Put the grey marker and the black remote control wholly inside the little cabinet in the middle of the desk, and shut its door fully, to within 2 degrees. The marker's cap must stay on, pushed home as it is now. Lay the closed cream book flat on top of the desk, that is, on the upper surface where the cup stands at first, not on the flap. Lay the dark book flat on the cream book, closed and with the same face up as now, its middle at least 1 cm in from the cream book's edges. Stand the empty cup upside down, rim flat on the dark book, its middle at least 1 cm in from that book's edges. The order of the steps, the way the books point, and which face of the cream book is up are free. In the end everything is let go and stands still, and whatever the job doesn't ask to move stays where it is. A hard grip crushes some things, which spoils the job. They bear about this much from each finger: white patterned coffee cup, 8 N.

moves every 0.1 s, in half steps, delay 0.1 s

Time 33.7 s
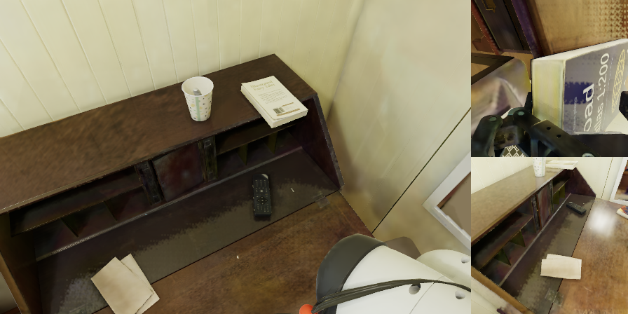C551 R594732306492557581500418558081e549586265

R499422478524498505487
R497422479524498505478
R494422482524498505488
R493426488523498503479
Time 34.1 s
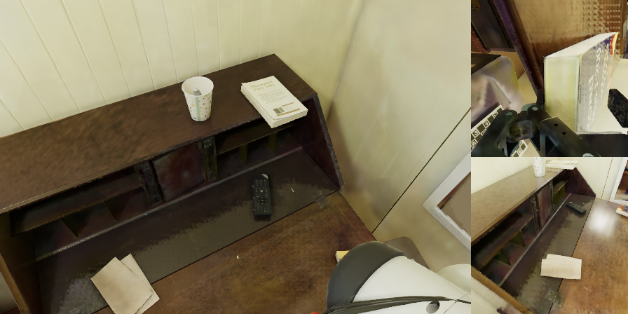C551 R596724304493551586502414551059e550583261

R492426493524498502488
R491428496524496502460
R490428499524496502460
R492444498518496503460
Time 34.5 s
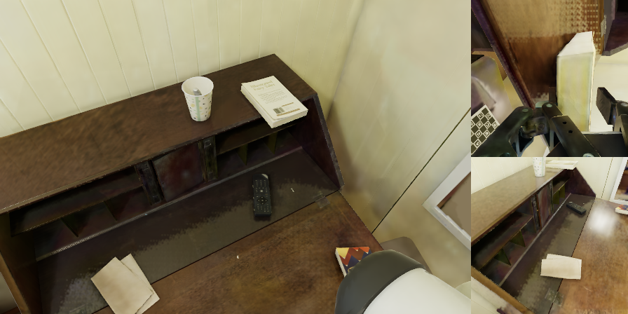C551 R596717304493543590502410544038e550580256

R491456496513496502462
R490470494510496501467
R491478492508496502468
R490460490510490501469
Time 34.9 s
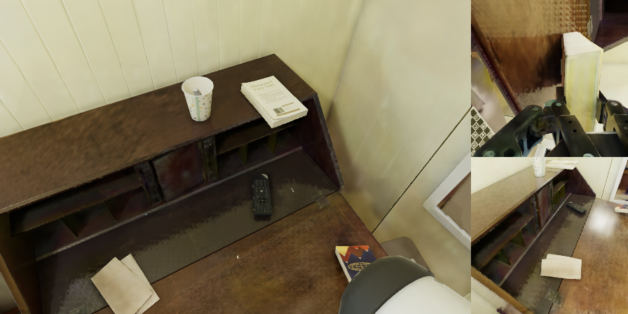C551 R596714305493540591502409541032e549578254

R490438490514482501490
R486414508519478501490
R486392531524478502490
R480372565528478504490
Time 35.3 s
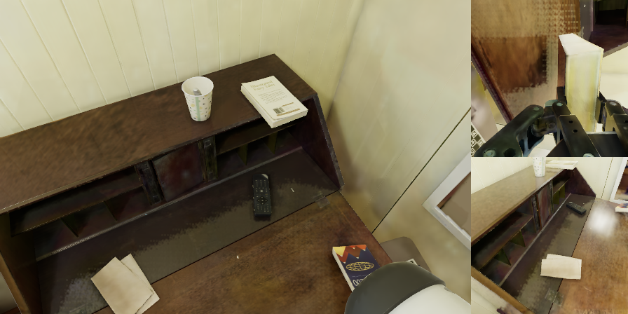C551 R594707305485535592498407536030e548576251

R473360585530480508490
R461352608529480511490
R450348624530478512490
R439346637529476513490
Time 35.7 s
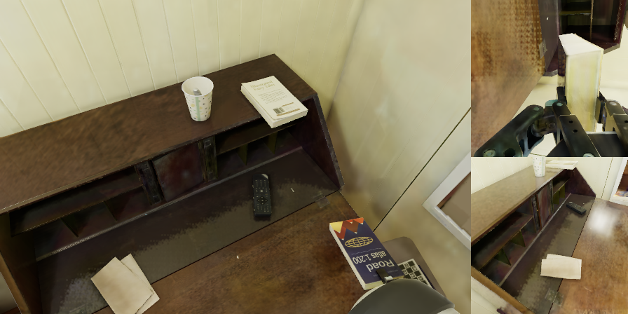C551 R590689318476522595497403522030e544572245

R438344645530478515490
R439346654527480514490
R437348659525482515490
R433356664522484515490
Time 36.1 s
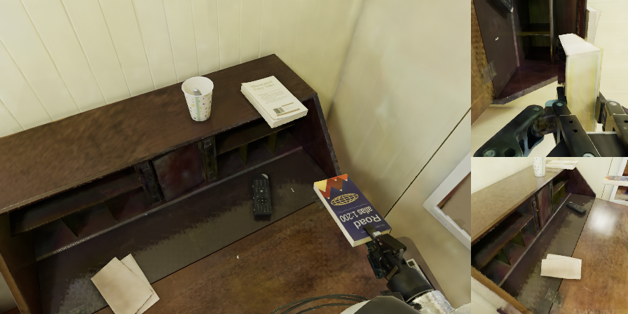C551 R580668340465509593499400509030e538569242

R430364666520486514490
R429380668514486513490
R427392669510488510490
R426408671507490508490
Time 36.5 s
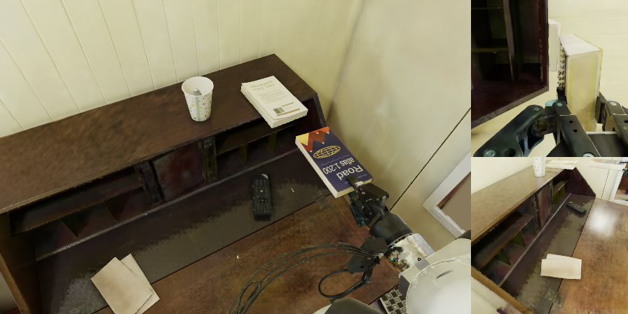C551 R568650363458498591502400499030e534568244

R427424672504490507490
R426448671500492504490
R428470671497494502490
R433494666493496500490
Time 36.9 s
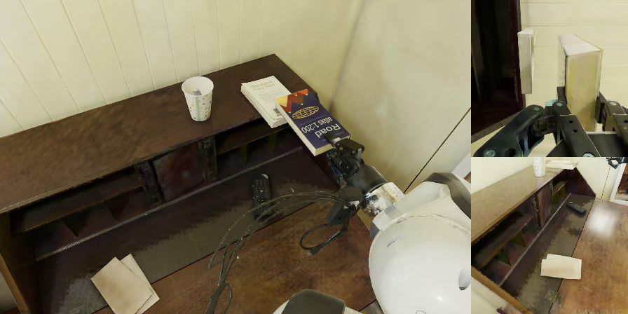C551 R556639386455497589501400497030e530570249

R436510660491496501490
R443526644491496501490
R451536630491498501490
R465550603494500501490
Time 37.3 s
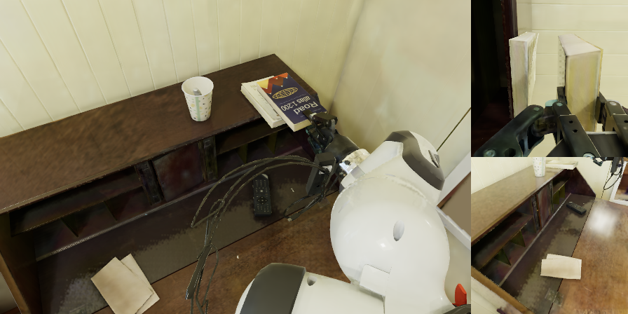C551 R546641404453502588497400501030e527574258

R477558580
R488554558
R494544545
R497526534502500503520
